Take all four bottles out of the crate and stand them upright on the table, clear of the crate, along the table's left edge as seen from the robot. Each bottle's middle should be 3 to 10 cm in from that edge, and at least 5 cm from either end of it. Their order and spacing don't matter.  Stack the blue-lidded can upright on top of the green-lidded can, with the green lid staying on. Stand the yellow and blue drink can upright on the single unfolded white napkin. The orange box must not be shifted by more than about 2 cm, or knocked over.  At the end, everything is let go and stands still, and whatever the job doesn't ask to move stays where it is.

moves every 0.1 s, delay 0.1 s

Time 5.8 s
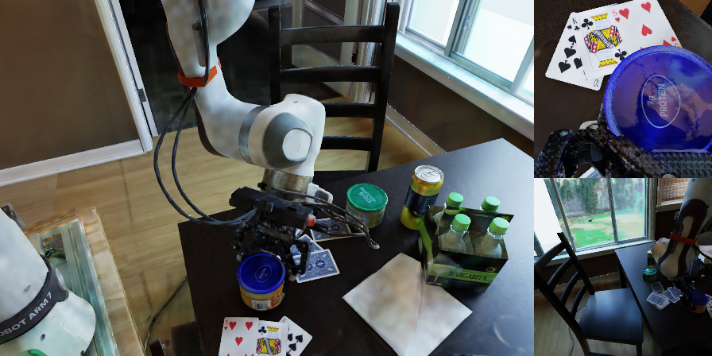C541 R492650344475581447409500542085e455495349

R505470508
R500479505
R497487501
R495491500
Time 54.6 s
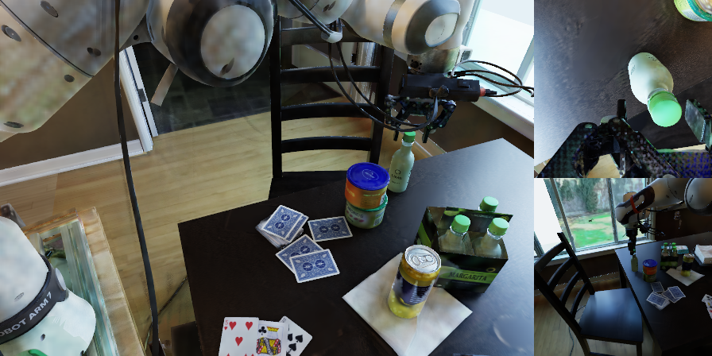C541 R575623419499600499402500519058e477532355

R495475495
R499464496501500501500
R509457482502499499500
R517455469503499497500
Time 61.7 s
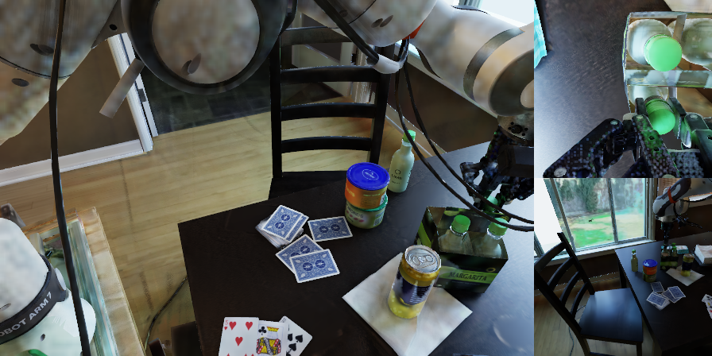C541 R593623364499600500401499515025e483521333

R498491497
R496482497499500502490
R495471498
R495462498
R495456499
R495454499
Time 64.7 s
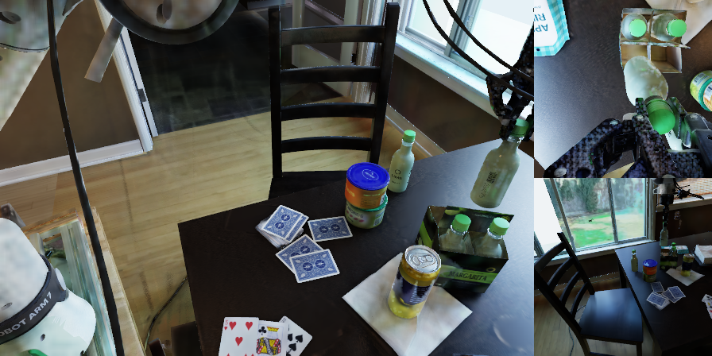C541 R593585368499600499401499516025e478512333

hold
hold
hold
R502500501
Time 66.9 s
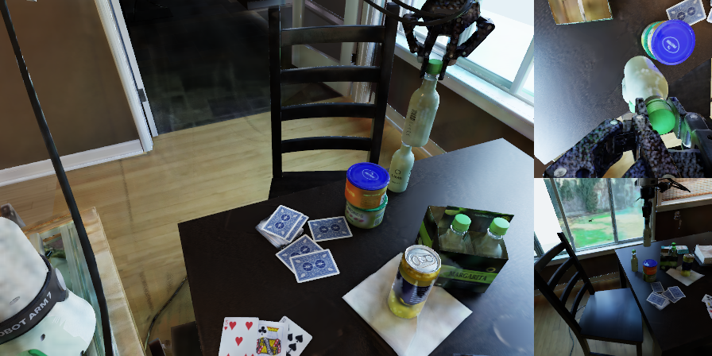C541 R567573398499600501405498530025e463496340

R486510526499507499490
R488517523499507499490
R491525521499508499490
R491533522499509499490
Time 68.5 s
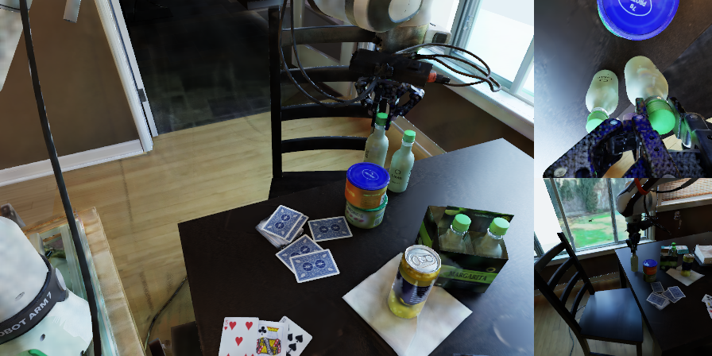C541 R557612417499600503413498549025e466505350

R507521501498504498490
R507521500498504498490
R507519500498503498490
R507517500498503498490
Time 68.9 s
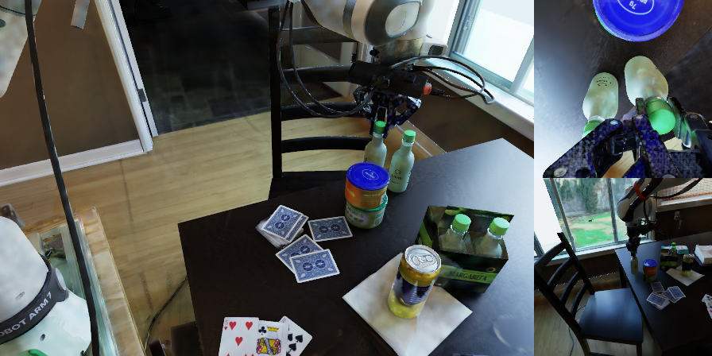C541 R557617417499600503413498550025e467507350

R507515500498503498490
R507514500498503498490
R507512500498503498490
R507510500498503499490
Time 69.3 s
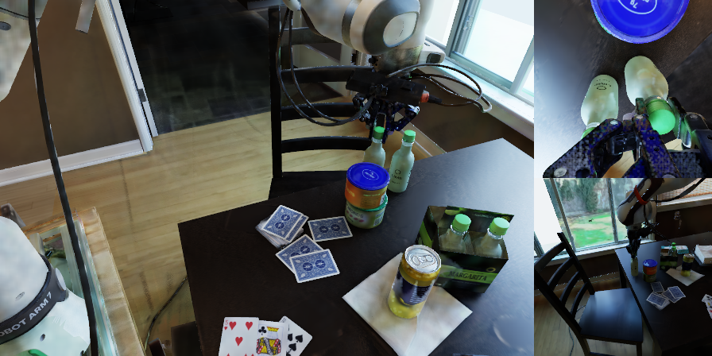C541 R557620417500600503413498550025e467508351

R507508500498503499490
R505507499497503499533
R504507497497503500533
R504507498497502500532
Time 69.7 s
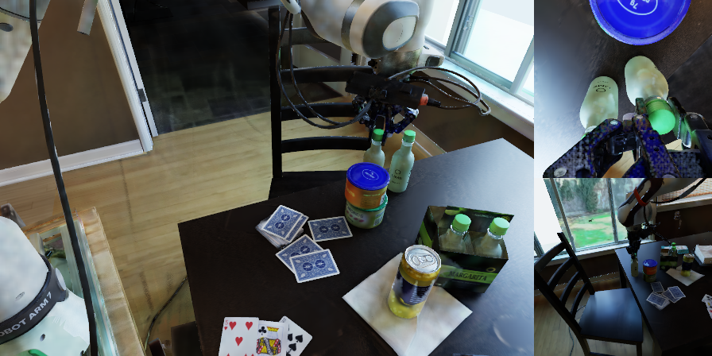C541 R556621417499600503413498550030e468508351

R504507498497502500524
R504507498497502500514
R504507498497502500505
R504507498497502500500
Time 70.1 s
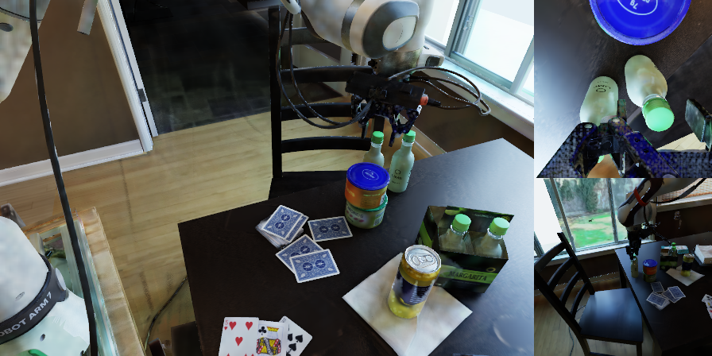C541 R557621417499600503413498550058e468508351

R503506498497502500500
R503505500498502500500
R503502501
R503500501
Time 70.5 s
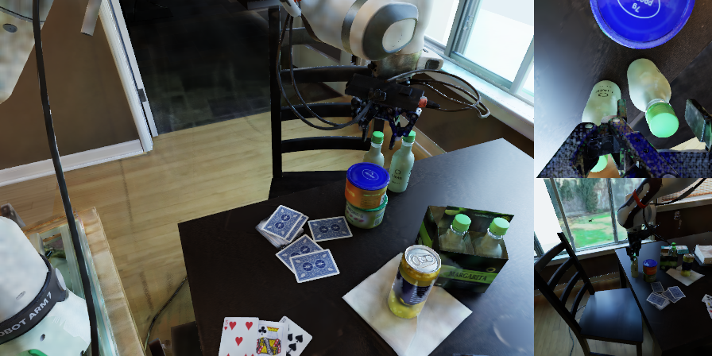C541 R557623417500600501414499551058e468509352

R502499500
hold
hold
hold
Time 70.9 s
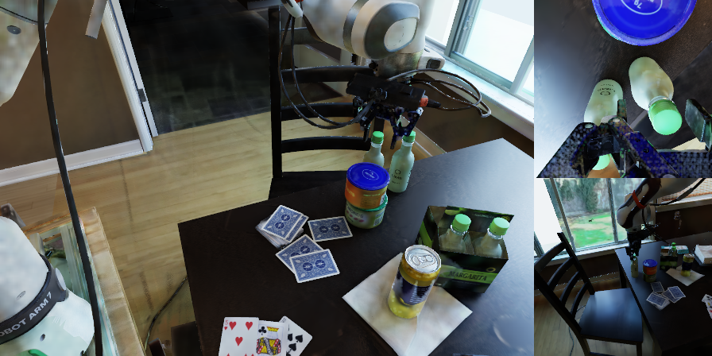C541 R558623417500600501415499552058e468510353

hold
R495494497499500502500
R491488494497500504500
R492477493497499503500
R494468493498498502500
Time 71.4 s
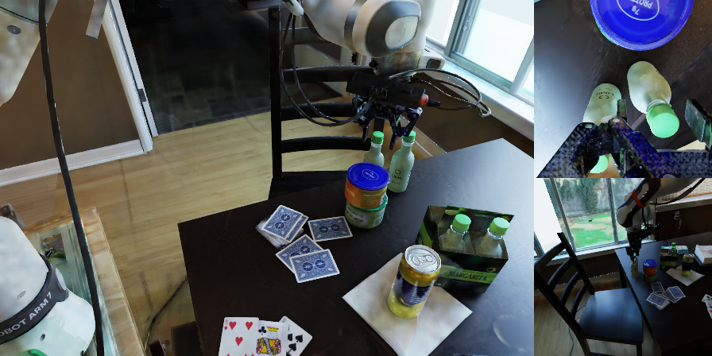C541 R557622416497600499415499552058e468510353

R502458484500496501500
R509451475501494500500
R516457465502492500495
R520465460503492499495
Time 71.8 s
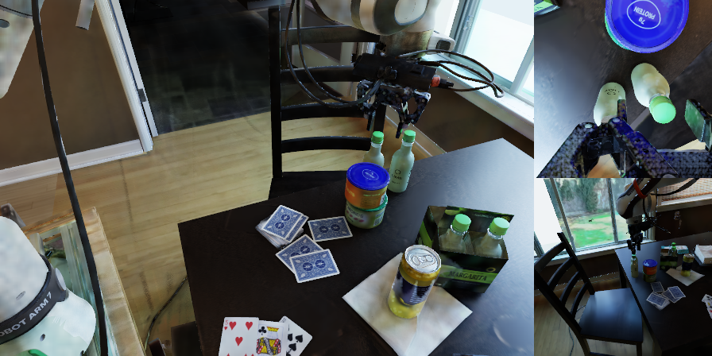C541 R559612412497600497413499550058e467507350

R521474459503491499495
R519483458503491499500
R516488458502491500500
R515491459502491500500
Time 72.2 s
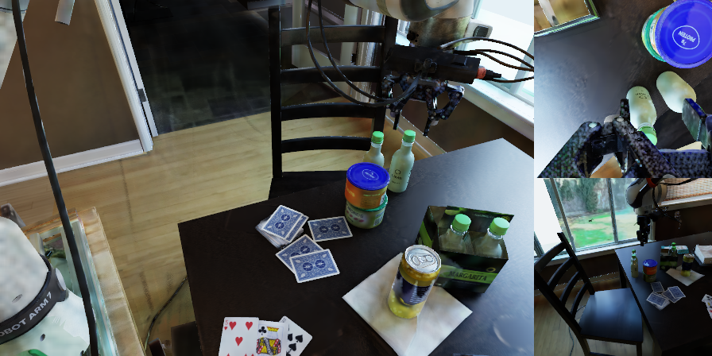C541 R568604400500600499410500545053e468504345

R514493458502491500500
R513494458502491501500
R513494458502491501500
R514496458502491501500
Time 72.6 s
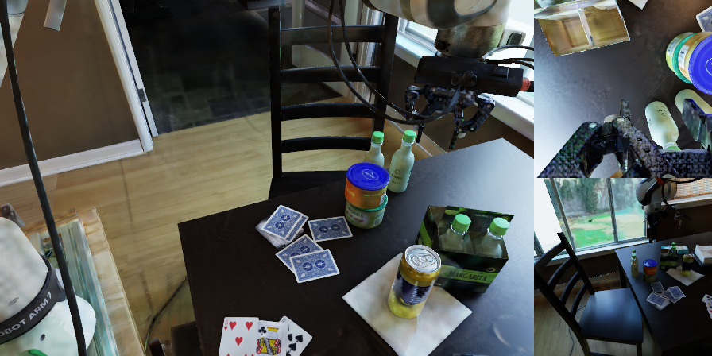C541 R574603387500600498408500539053e470503340

R515497459502491501500
R515498460502491501500
R517501461502491501500
R518504462503491501500
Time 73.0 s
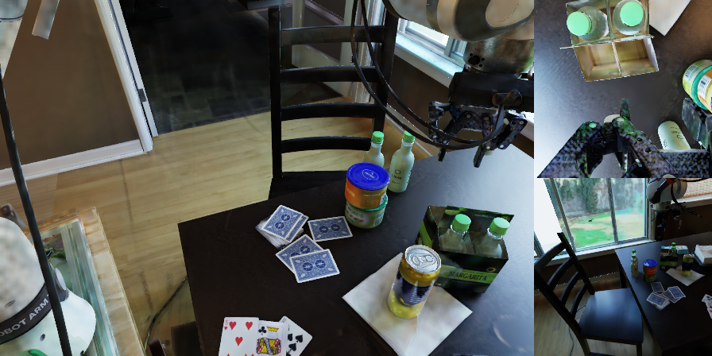C541 R580603373500600498405500532053e472503335

R520507463503491500500
R520511465503491500500
R519513470503492500500
R517513476503493500500
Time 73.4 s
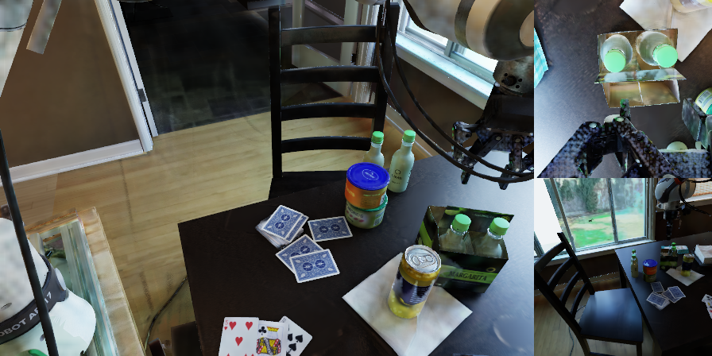C541 R585605360499600498403500526053e474505331

R515511483503493500500
R513508489503494500500
R511508493503495500500
R508508496503496500500
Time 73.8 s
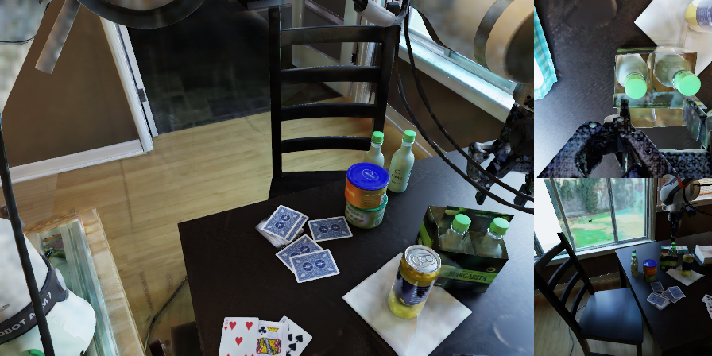C541 R589608353499600498402499522053e477508329

R507508497503496500500
R506508497503496500500
R506508497503496499500
R506508497503496499500
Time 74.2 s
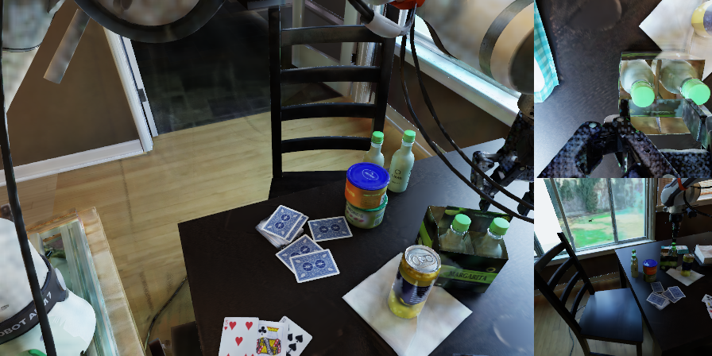C541 R590610351498600497402499520053e478510328

R507507497503496499500
R507505499503497499500
R507503500503497498500
R506502502503498498500
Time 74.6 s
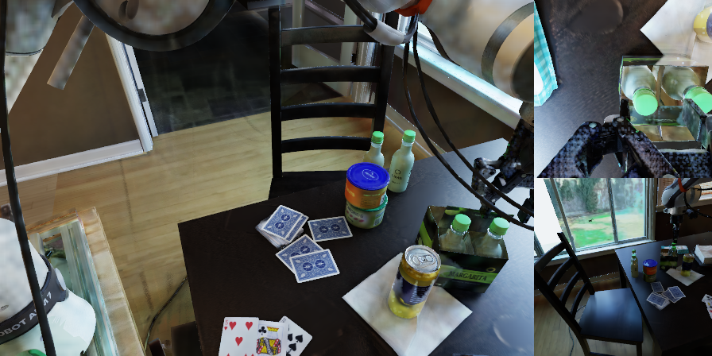C541 R590612350498600497402498519053e479511328

R505501502503498498500
R505501502503498498500
R505501502503498498500
R504501502503498499500
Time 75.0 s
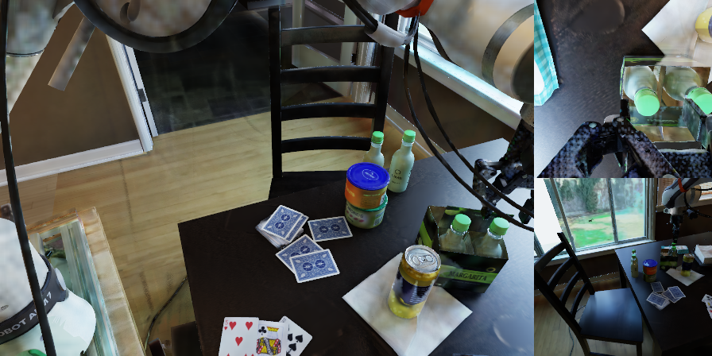C541 R590612349498600497402499518053e479511328

R502501503503499499500
R501501503
R500500503
R498500503
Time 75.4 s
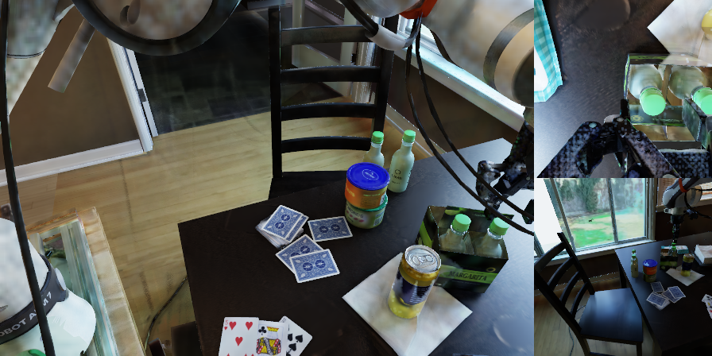C541 R592613349500600499401500517053e479511327

R498500502
hold
hold
hold
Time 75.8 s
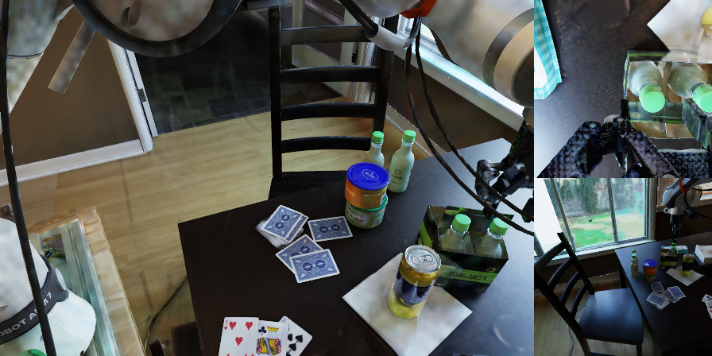C541 R592613350500600500401500517053e479512327

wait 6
R499506500
R499513501
R499519501
R500522501
R502522501
R502521501
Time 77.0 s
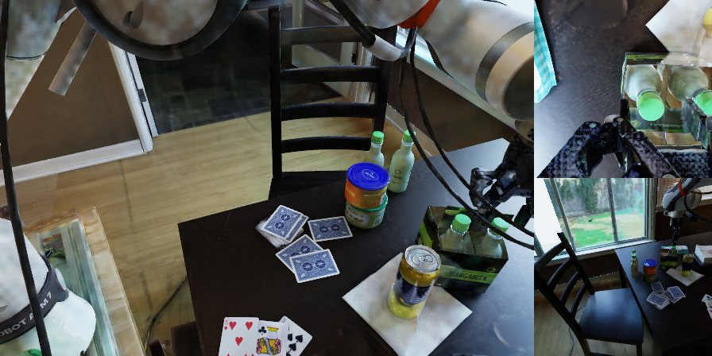C541 R591617350499600500401499517053e480512327

R503515501
R503509501
R503505501
R503503501
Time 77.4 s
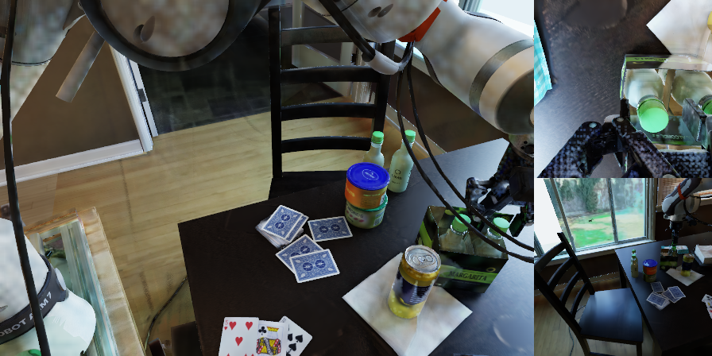C541 R591621350499600500401499517053e481514327

R503502501
R503503501
R503502500500500500460
R503502500500500500460
R503501500500500500460
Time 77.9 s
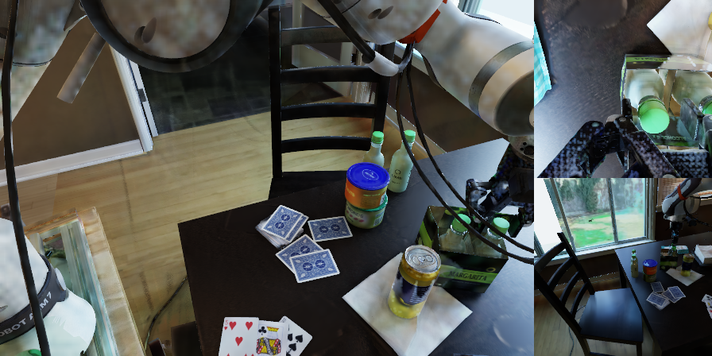C541 R591622350499600500401499517044e481514327

R503500500500500500461
R502500500500500500471
R501500500500500501475
R500500500500500501475
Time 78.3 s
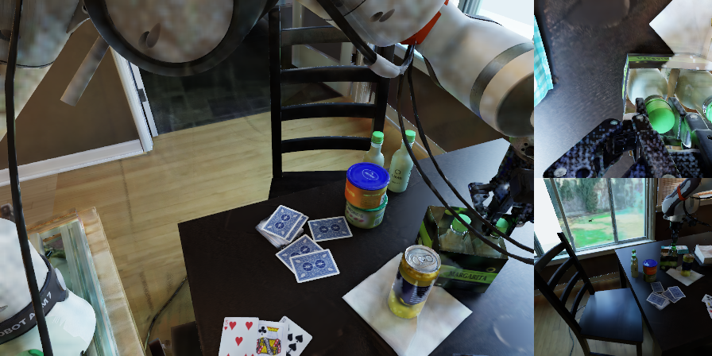C541 R591622350500600500401500517025e481515327

R500499500500500501475
hold
hold
hold
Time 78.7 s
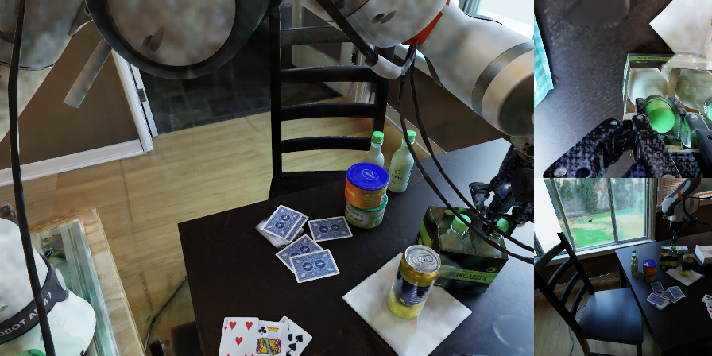C541 R592622350499600500401499517025e482515327

hold
R497491499
R494483499500500502490
R494472499
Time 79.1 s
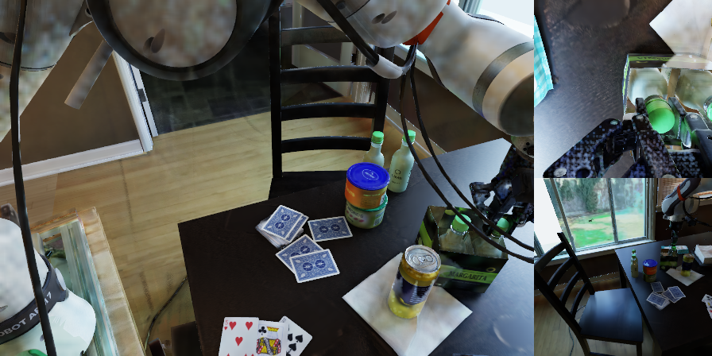C541 R592622350499600500401499517025e482515327

R494462499
R495455499
R494451499
R493451499
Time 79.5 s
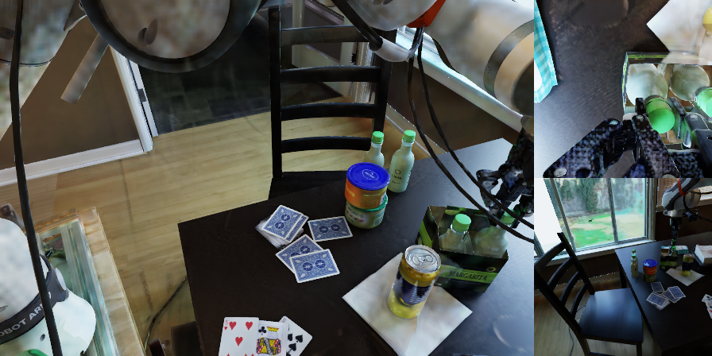C541 R592614350498600500401498517025e481514327

R493453499
R492454500
R492455500
R493454499
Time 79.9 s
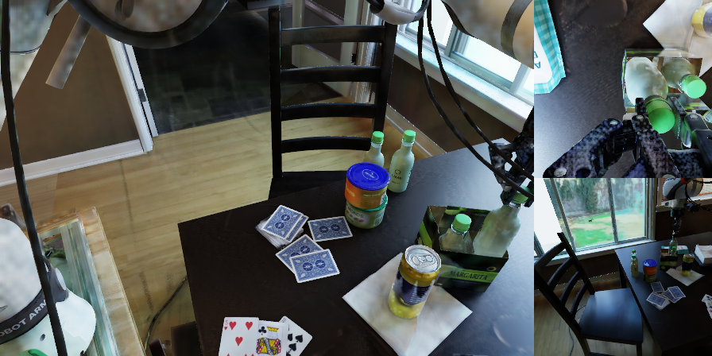C541 R592602350498600500401498517025e478510327

R493453498
R493449497
R493445496
R496447496500500499490
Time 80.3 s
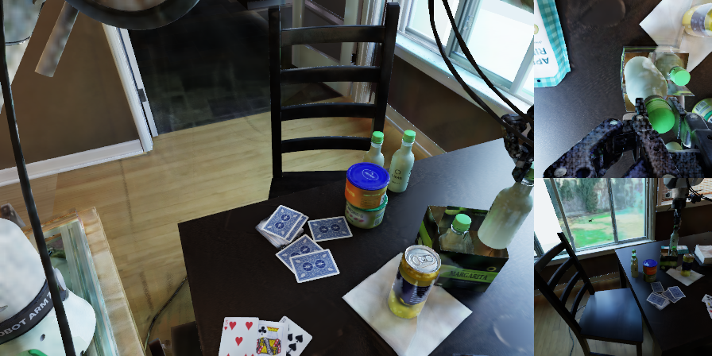C541 R592590350498600500401498517025e477507326

R499450497
R499466498
R498480499
R497491499
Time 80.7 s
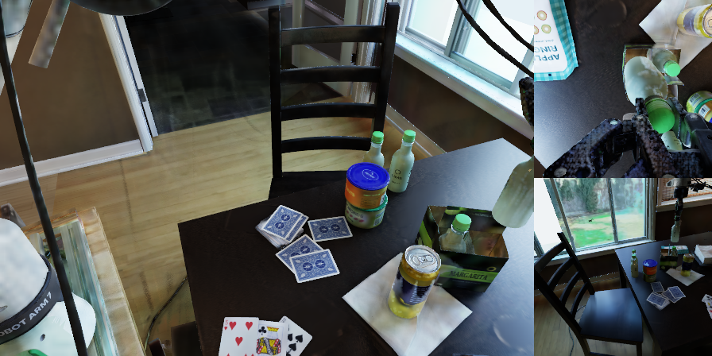C541 R592577350499600500401499517025e475505326

R496495499
R496495499
R497495499
R497495499
R497496499
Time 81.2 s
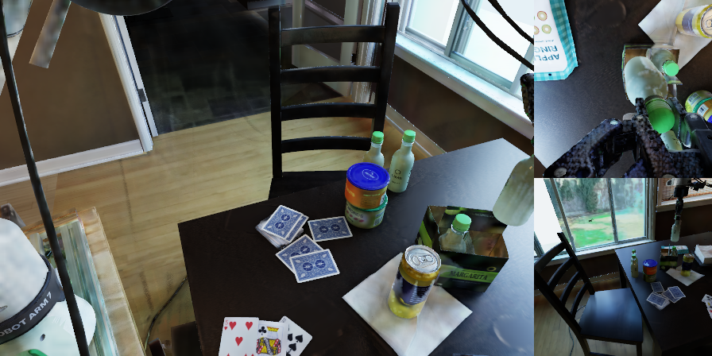C541 R592577350498600500401498517025e475505326

R498496499
R498498499
R498500499
R498501499
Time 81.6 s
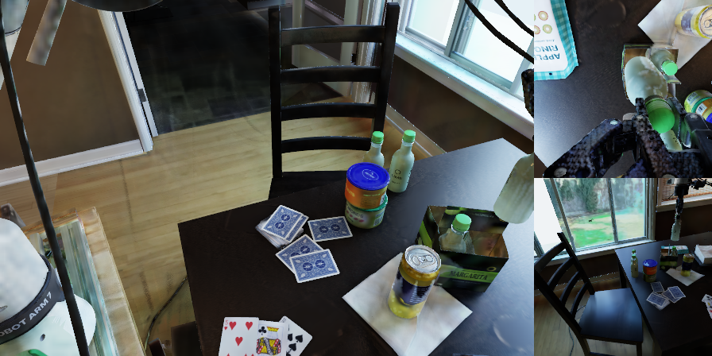C541 R592575350499600500401499517025e475504326

R499502499
R499502499
hold
hold
hold
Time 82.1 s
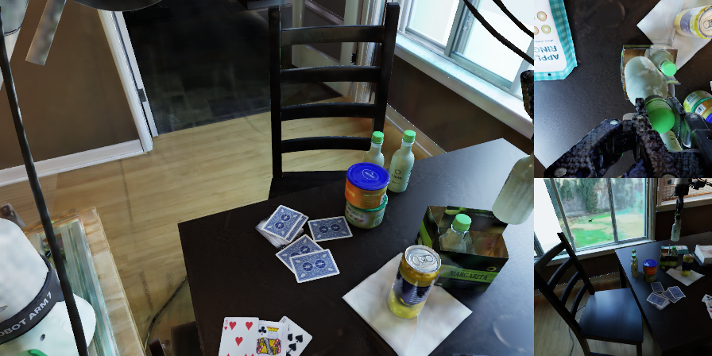C541 R591576350498600500401498517025e475504326

hold
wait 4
R491500508
R481499517
R471498526
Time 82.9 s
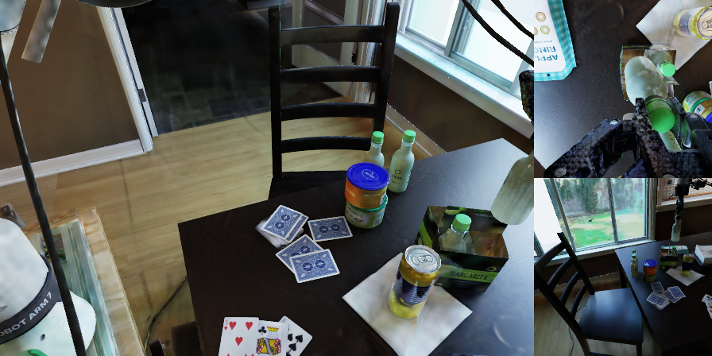C541 R590576350498600500401498517025e474503326

R463497533
R461496534
R459496533
R458496531
